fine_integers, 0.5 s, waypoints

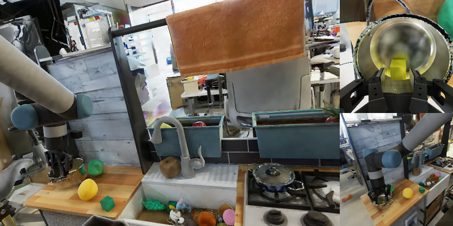R 628 421 48, -20 9 -98, -8 -99 -8, 44. Camera 179 -294 428, 86 41 -30, 37 -91 -19
62798,42076,4760,-30380,1122,3080,4406

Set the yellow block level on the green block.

63067,42010,3501,-30344,1147,3008,4421
